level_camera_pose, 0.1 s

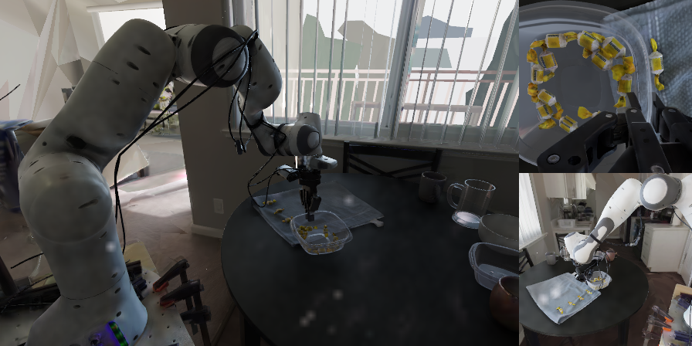R 165 529 807, 4 97 -24, -23 24 94, 16. Camera 601, -1 41 91, 100 1 0
R541632452504597476477524594016

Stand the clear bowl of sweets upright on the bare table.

R527630446505597475477526594000
